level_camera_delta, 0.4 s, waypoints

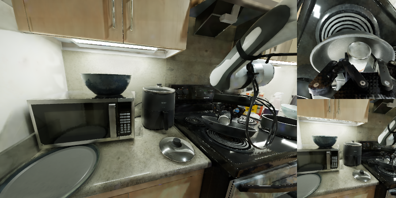R 440 216 498, 17 97 19, -76 0 65, 51. Camera 335, 1 21 98, 100 -3 0

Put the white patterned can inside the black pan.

R508512504501502499460
